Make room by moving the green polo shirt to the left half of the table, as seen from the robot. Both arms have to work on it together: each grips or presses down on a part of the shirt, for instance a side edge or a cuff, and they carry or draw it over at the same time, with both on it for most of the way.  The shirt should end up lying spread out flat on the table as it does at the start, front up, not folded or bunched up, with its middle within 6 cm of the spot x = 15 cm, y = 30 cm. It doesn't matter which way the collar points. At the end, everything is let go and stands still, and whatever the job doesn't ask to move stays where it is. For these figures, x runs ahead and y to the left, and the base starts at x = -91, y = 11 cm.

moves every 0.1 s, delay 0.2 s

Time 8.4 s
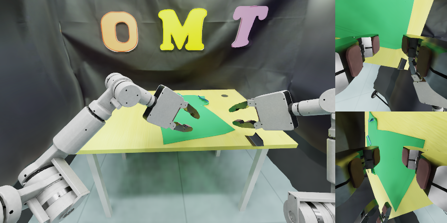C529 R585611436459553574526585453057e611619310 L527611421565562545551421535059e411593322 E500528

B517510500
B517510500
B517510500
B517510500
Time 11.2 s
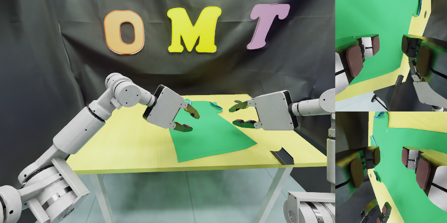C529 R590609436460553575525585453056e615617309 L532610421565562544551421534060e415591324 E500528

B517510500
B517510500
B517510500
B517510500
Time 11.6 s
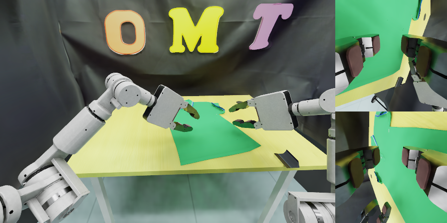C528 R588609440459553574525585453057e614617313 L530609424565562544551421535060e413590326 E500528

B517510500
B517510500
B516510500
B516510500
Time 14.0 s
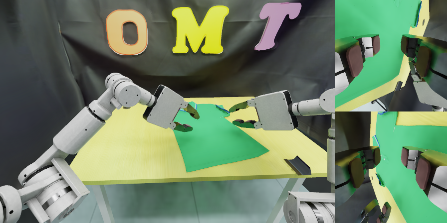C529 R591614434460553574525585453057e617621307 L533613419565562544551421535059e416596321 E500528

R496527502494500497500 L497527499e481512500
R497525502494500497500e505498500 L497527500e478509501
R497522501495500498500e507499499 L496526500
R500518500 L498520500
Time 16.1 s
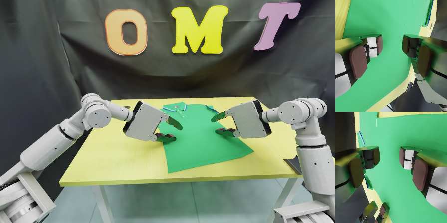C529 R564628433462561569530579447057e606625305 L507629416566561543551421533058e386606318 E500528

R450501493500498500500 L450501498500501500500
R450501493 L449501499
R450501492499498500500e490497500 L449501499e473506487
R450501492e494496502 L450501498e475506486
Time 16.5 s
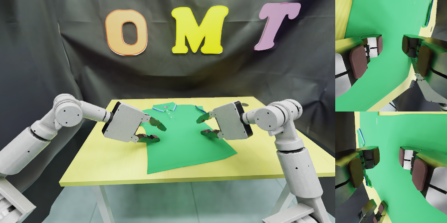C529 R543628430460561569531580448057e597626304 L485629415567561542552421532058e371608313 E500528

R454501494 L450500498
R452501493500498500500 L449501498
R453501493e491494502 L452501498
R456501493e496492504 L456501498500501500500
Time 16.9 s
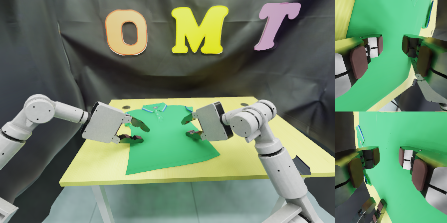C529 R522629428458561567533579448057e591624305 L464629414567561542552421532057e359609307 E500528

R467501495500499499500 L464501498
R473501496 L471500499
R482500498 L481500500
R489500498e512495506 L488501500
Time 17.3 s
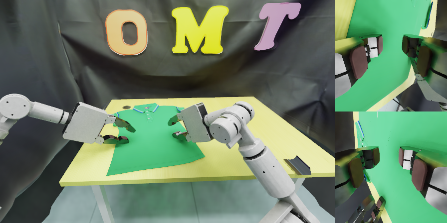C529 R508629426458561567533579449057e588621306 L451629413568561542552421531058e351608303 E500528

R495501499e515496506 L494501499
R503502502 L498501500
R501500500 Le504503501
Le504503501
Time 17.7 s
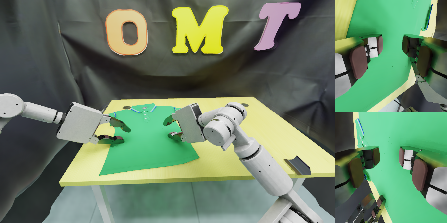C529 R503629425457561567533579449057e589619307 L446629413567561542553421531058e349607302 E500528

hold
hold
hold
hold
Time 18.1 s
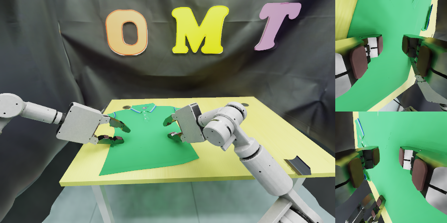C529 R503629425457561566533579449057e589619308 L445629413567561542552421532058e350607302 E500528

R500494500 L500494499
R500489499 L499488499
R502481496501499501500e511492507 L496480498
R504475493502499502500e514493507 L493475496501500498500
R510474490503500501500 L488474494502500497500
R510475486 L484475492
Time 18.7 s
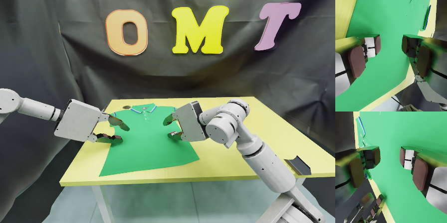C529 R504623422456561566533579449058e591617309 L444623412568561542552421532060e348605302 E500528

R510479485502500502500 L483480492501499499500
R510483486502500502500 L483483492502499498500
R507489489e511500501 L488490493
R504493493e510498502 L492495496
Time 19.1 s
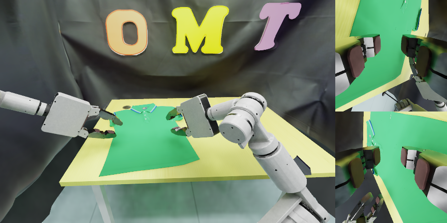C529 R508613416455557568532582452056e594616310 L437614408569558543549419531060e344603300 E500528

R503497498 L496498498
R500500500 L500500500
R500500500 L500500500
hold
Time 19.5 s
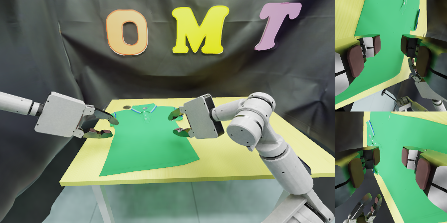C529 R509613414455558568532581452057e597616310 L435613407569558543549418531058e343603299 E500528

hold
hold
hold
hold
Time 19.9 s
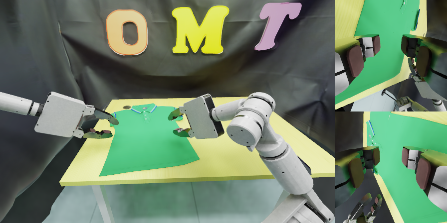C529 R509613414455558568532582452058e597616310 L435613406569558543549418531056e343603299 E500528

hold
hold
hold
hold
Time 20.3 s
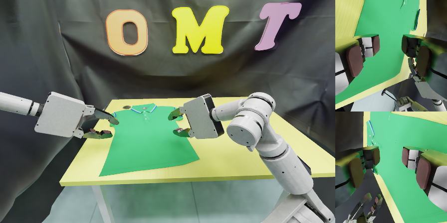C529 R509613414455558568532582452059e597616310 L436613406569558543549418531057e343603299 E500528

hold
hold
hold
hold
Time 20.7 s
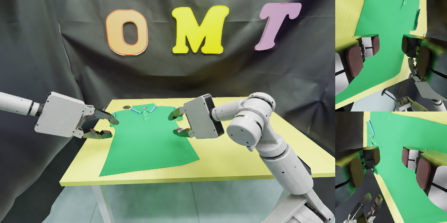C529 R509613414455558568532582452060e597616310 L436613406569558543549418531059e343603299 E500528

hold
hold
hold
hold
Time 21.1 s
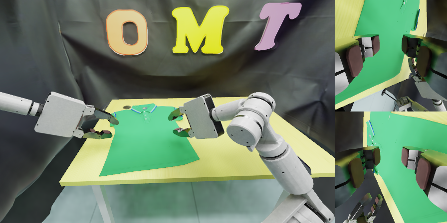C529 R509613414455558568532582452058e597616310 L435613406569558543549418531060e343603299 E500528

hold
hold
hold
hold
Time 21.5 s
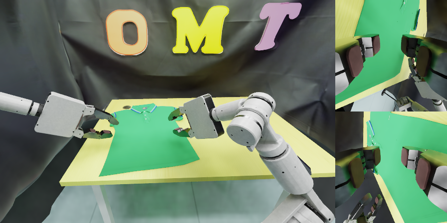C529 R509613414455558568532582452058e597616310 L435613406569558543549418531060e343603299 E500528

hold
hold
hold
hold
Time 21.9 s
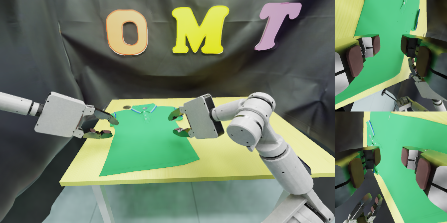C529 R509613414455558568532582452057e597616310 L435613406569558543549418531058e343603299 E500528

hold
hold
hold
hold
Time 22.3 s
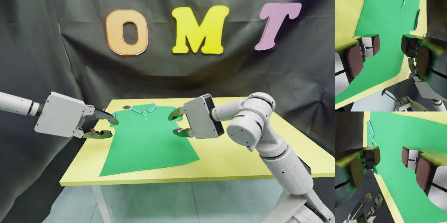C529 R509613414455558568532582452057e597616310 L435613406569558543549418531057e343603299 E500528

hold
hold
hold
hold
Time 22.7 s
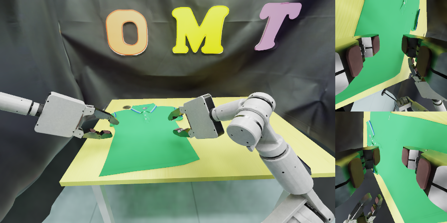C529 R509613414455558568532582452057e597616310 L435613406569558543549418531057e343603299 E500528

hold
hold
hold
hold
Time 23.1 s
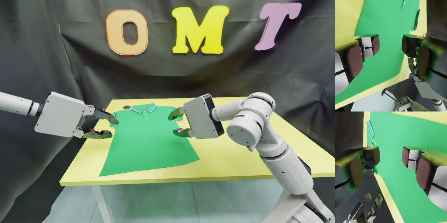C529 R509613414455558568532582452058e597616310 L435613406569558543549418531059e343603299 E500528

hold
hold
hold
hold
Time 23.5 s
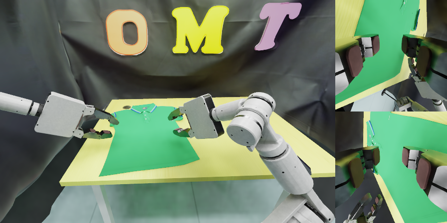C529 R509613414455558568532582452059e597616310 L435613406569558543549418531060e343603299 E500528

hold
hold
hold
hold
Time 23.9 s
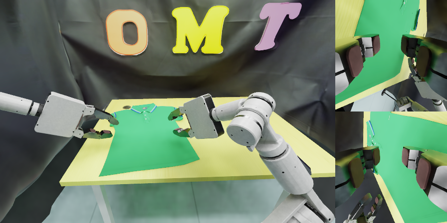C529 R509613414455558568532582452060e597616310 L435613406569558543549418531060e343603299 E500528

hold
hold
hold
hold
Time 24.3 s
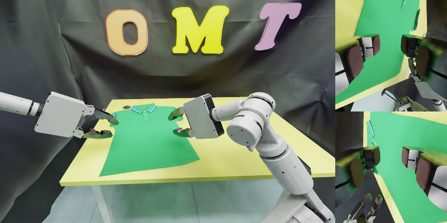C529 R509613414455558568532582452059e597616310 L435613406569558543549418531058e343603299 E500528

hold
hold
hold
hold
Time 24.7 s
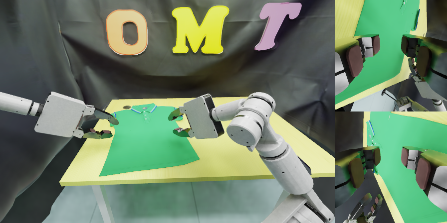C529 R509613414455558568532582452059e597616310 L435613406569558543549418531057e343603299 E500528

hold
hold
hold
hold
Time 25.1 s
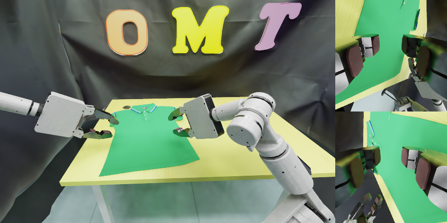C529 R509613414455558568532582452057e597616310 L435613406569558543549418531058e343603299 E500528

hold
hold
hold
hold
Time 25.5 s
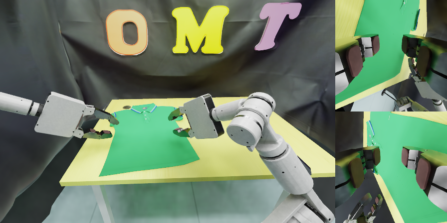C529 R509613414455558568532582452056e597616310 L435613406569558543549418531059e343603299 E500528

hold
hold
hold
hold
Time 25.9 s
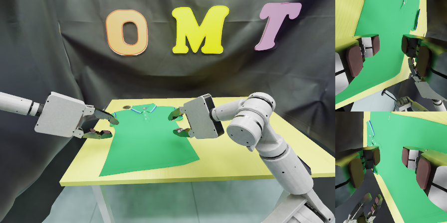C529 R509613414455558568532582452057e597616310 L435613406569558543549418531060e343603299 E500528

hold
hold
hold
hold
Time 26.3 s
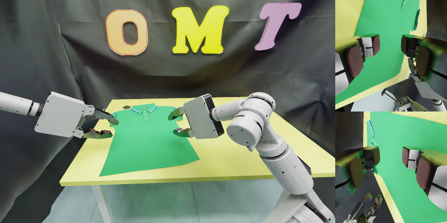C529 R509613414455558568532582452058e597616310 L435613406569558543549418531059e343603299 E500528

hold
hold
hold
hold
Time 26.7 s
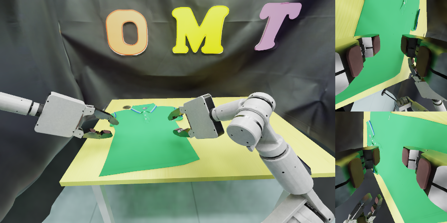C529 R509613414455558568532582452059e597616310 L435613406569558543549418531057e343603299 E500528

hold
hold
hold
hold
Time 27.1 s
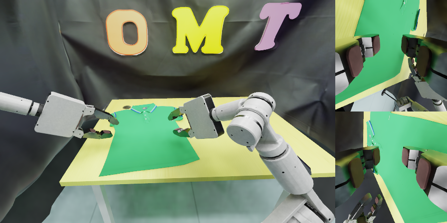C529 R509613414455558568532582452060e597616310 L435613406569558543549418531056e343603299 E500528

L507498500
L514495500
L522492500
L527490500
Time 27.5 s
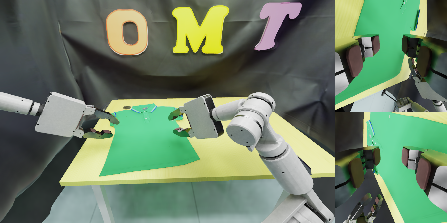C529 R509613414455558568532582452060e597616310 L438612406569558544549418531058e344603300 E500528

L525491499
L521492499
L511495500
L503499500
